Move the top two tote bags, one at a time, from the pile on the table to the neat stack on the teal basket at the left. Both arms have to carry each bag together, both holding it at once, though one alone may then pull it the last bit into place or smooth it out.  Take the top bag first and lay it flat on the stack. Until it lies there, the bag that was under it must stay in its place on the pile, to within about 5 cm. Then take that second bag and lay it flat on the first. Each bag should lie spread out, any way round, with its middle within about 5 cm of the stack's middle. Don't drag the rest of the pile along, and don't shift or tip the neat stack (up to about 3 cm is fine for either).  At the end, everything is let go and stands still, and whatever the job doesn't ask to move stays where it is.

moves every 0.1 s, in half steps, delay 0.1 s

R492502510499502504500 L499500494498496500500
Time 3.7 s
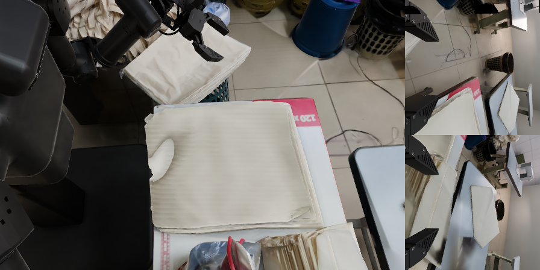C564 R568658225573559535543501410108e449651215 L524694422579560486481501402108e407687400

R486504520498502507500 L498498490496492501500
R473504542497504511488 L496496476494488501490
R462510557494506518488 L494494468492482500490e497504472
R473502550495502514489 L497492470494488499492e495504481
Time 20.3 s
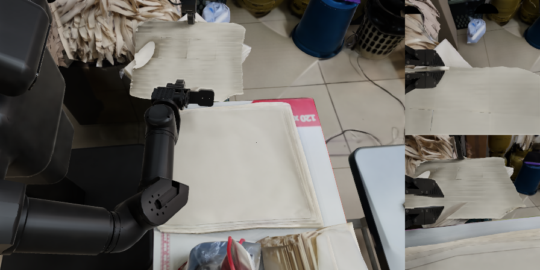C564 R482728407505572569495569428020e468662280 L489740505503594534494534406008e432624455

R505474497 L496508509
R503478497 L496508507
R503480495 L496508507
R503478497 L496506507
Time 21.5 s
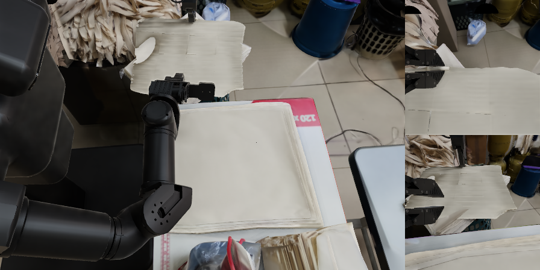C564 R482718406505572569495569428020e470660277 L489742510503594534494534406008e435626453

L495504497
L495504497
L495504497
L498502499
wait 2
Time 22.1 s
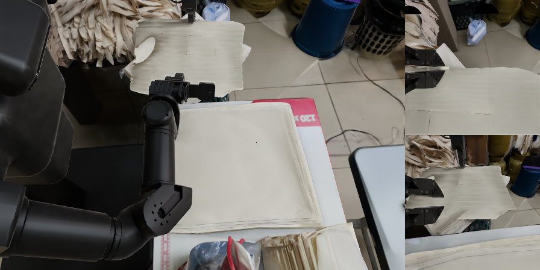C564 R483717406505572569495569428020e471659276 L489742510503594534494534406008e435627453

hold
R501486494 L500500498502500500514
R501470485 L500500500502500500513
R504462483 L500500500500498500511
R502462483
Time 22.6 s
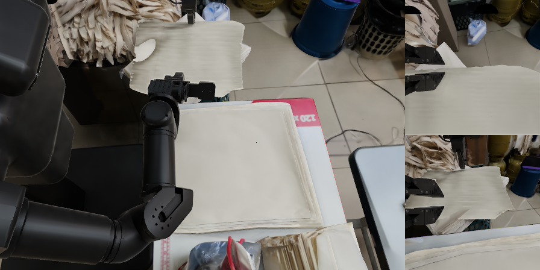C564 R483713403505572569495569428020e471659274 L489743510502594534493534406018e435626453

R504468483 L503486497
R506474484498500500500 L504474493
R513466470494500499506 L506448484
R516450457491498498506 L508430473
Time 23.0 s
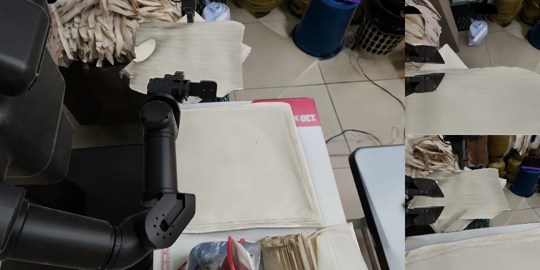C564 R484707399504573568495568427021e473657270 L488739509501594535494535406020e433624454

R519454452491498498506 L519432458497500497500
R520462454492498500500 L523440449495500495500
R518472455492498500500 L519446450
R520478456493498498500 L516454447495500497500
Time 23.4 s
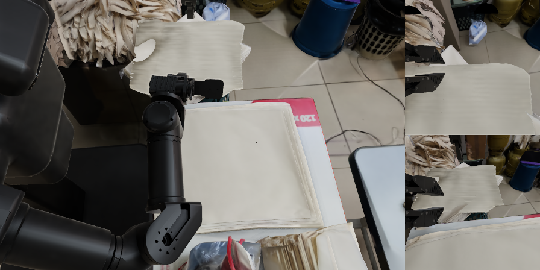C564 R487700389503578562495562422026e477652265 L489727501501594533494533406020e427619457

R518486455492498500500 L519462436493500498500
R517488453492498500500 L519462436
R513490470 L513474460498500499500
R511494470496500499500 L513476460496498499500
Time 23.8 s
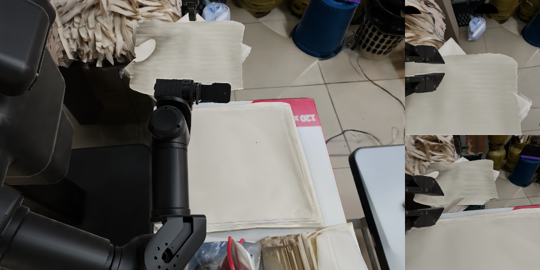C564 R490697380503581558496558419027e478648259 L492720489502595530495530405020e425616458

R511494460492498500500 L510470448
R517490453491498498500 L520464438496500499500
R513492470 L516474457
R511494470494500499500e496498484 L515474459498500499505
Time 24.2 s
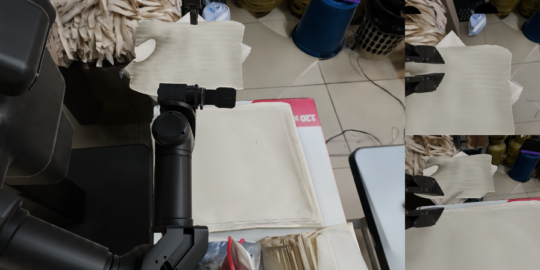C564 R493695372503584554497554416027e479646254 L493715479501596527496527404020e425615458

R511492460492498500500e498496482 L512470446498498499505
R516490455492498502500 L520464438495500497500
R511496469 L515476459
R515494470494500499500 L513476460498500499500
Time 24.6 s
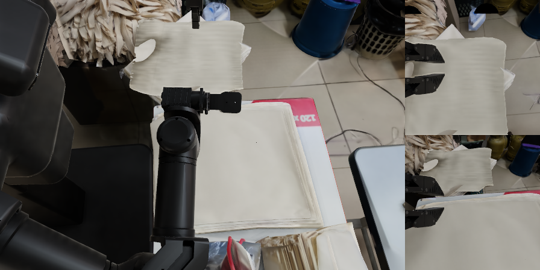C564 R495694365502587549498549413027e479644250 L495709468501597524498524403024e426614457

R514494457492498500500 L512470446
R520490454491498498500 L517466436496500499500
R513494470 L513478460
R511496469494500499500 L513482460498498499500
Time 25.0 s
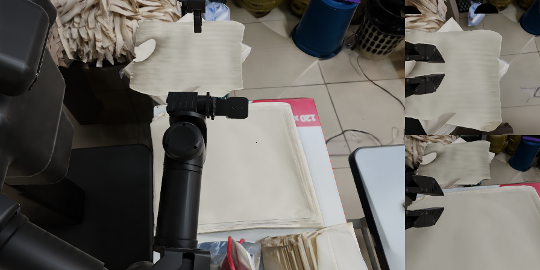C564 R498693357502590544499544410027e479641246 L497704457501598521498521402024e428613457

R513498454492498500500 L512482441
R522496445489498498500 L514480433496500499500
R514498466494500499500 L509488459
R516502465494500499500 L509492461
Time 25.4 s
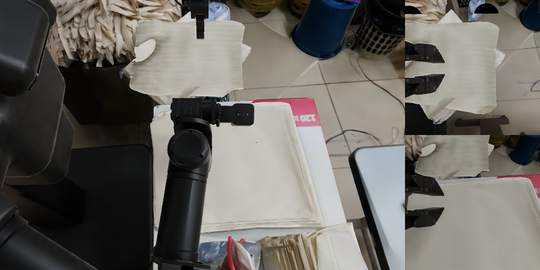C564 R501692348501592539500539408027e479638241 L499701446501598518500518402024e430612456

R517506451490498500500 L511494442498498500500
R524506439488500501500e499472471 L513496427494500501500
R517504461494500499500e501474479 L508498457
R519506458493500498500 L508498457498500500500e511510495
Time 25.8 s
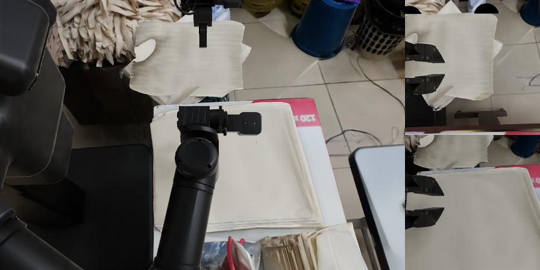C564 R504693339501594533500533406027e478635237 L502700434500599515501515401024e433612455

R516510447490498500500 L510500440498498499500e515510494
R522510437488498501500 L512502423494500499500
R517508459492500500500 L507500451
R517508459492500500500 L506502455498500500500
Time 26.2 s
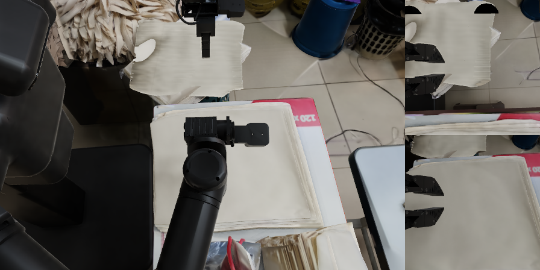C564 R507694329501596527502527404027e477631233 L504699423501599512502512401024e437613454

R516510449490498500500 L508502440496498501500
R524508437488500501500 L509500426
R515506459492500500500e499478488 L506500455498500500500
R517506459492500500500e499476488 L505502453496500501500
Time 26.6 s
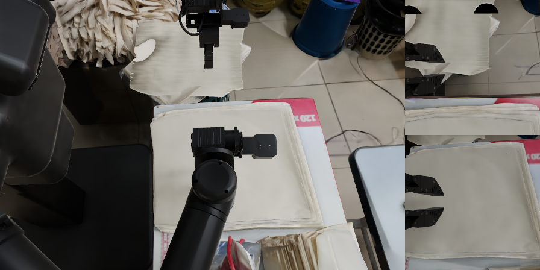C564 R510695319500598521502521402027e476629230 L506699411500600509503509400024e441612451

R518508446488498501500 L510502440496498501500
R524510437487500499500 L509500426496500499500
R515508459492500500500 L505500453
R516508457492500500500 L505500453498500500500
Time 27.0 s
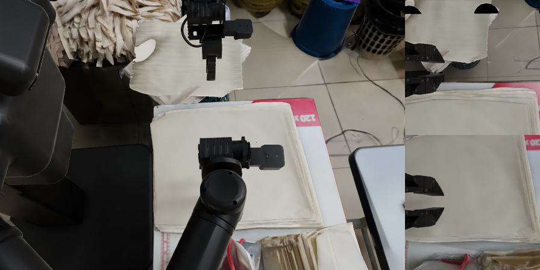C564 R514696310500599514503514401027e476626227 L508700400501600506504506400024e446612448

R518508446490498500500 L510498438496498501500
R522508439490500500500e497476486 L510498430494500501500
R515506459492500500500e500476492 L507500453
R514504464492500500500 L507500461
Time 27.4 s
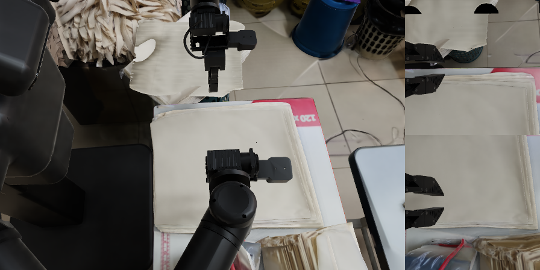C564 R517698300500600508504508400027e475623225 L509700388500600503505503400024e451612445

R510506467494498499500 L508500463498498499500
R510506467494500499500 L506498466
R510506473 L502500473
R509504479496500501500e502482500 L502498475498500500500
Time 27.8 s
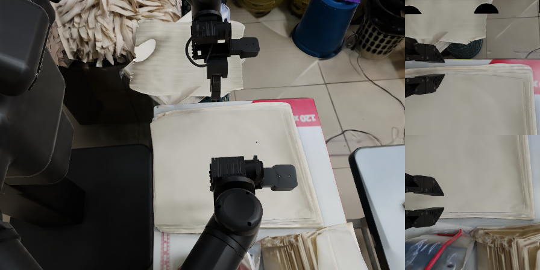C564 R519698294500600504505504400027e475621224 L511700381501600502506502400024e455613442

R508504482e504480499 L502500481
R506502484496498499500 L503500485
R503504485 L503500485
R505504486 L503498485
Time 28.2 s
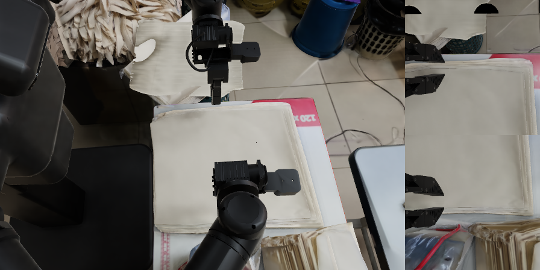C564 R520699291500600502505502400027e475619224 L511700377500600501506501400024e456613441

R505504486496500501500 L503498487
R505502488 L502498489498500500500
R501502496e502486501 L501500496
Re502488500
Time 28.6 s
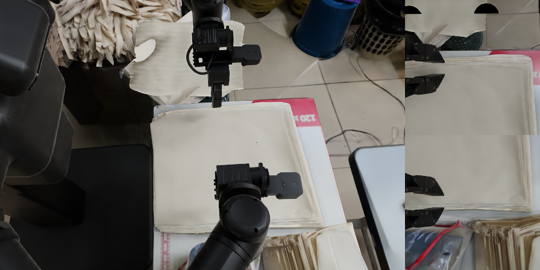C564 R521699288499600500505500400027e475618224 L511700375500600500506500400025e458613440

hold
hold
hold
R500510500 L502506500500500500505
R500518500 L502516500500500500505
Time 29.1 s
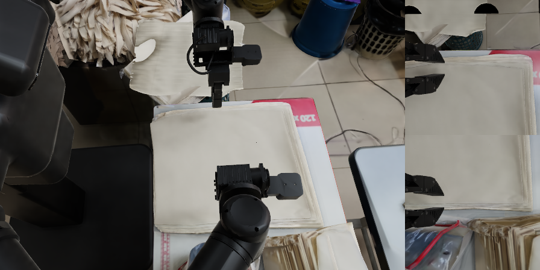C564 R521699288500600500505500400027e475617224 L512700375500600500506500400025e458613439

R501538498 L502536500
R501548498 L500546500
R499540496 L499538502
R501532496 L500530502
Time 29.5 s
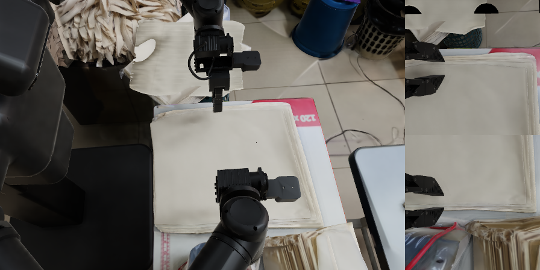C564 R522706288500600500506500400027e475619225 L512706375501600500506500400029e458616439

R501530496 L502528500
R499530496 L498526500
R500524498 L498522500
R500520498 L500518502
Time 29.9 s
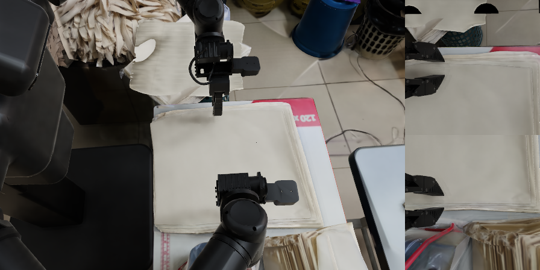C564 R522711288500600500506500400027e476621226 L512711375501600500506500400029e459618438

R500518498 L500516500e501518498
R499518496 L500514500e500518498
R499518496 L500514498
R500516498 L502512501
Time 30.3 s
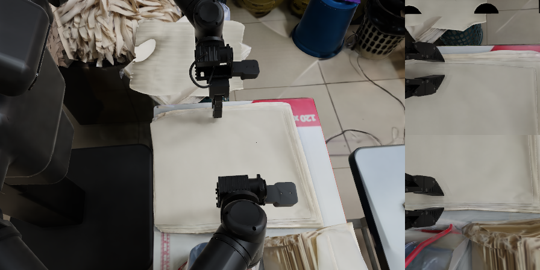C564 R522714288500600500505500400027e476622227 L512715375500600500506500400029e459620437

R500512498 L500508500
R500506498
R500504498
R498504499
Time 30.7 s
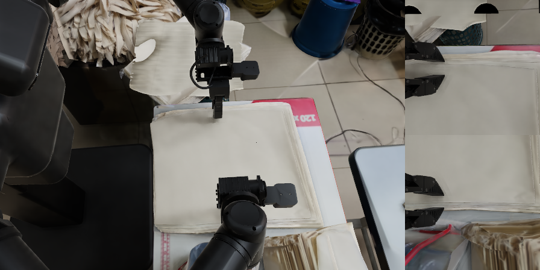C564 R522715288500600500505500400027e476623227 L513716375500600500506500400029e459621437

R498504499
R498504499
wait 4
R500500502500500500473 L501500498500500500471
R500500502500500500473 L501500496500500500471
